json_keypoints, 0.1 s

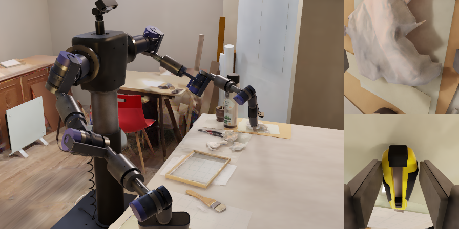R 549 -683 27, -18 43 -88, -92 -38 0, 31. L 680 466 56, 5 58 -81, 16 -81 -57, 90. Camera 943 -1674 876, -32 88 -34, 94 34 0
{"right": {"points": [570.9, -735.5, 132.5, 572.4, -673.6, 26.6, 525.5, -693.1, 26.7]}, "left": {"points": [674.2, 396.7, 153.1, 688.9, 422.0, 24.3, 670.8, 510.8, 86.7]}}

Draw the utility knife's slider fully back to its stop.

{"right": {"points": [570.5, -734.8, 140.1, 557.8, -678.8, 34.3, 539.3, -686.6, 34.3]}, "left": {"points": [674.2, 391.8, 157.6, 688.8, 417.2, 28.9, 670.6, 505.9, 91.3]}}
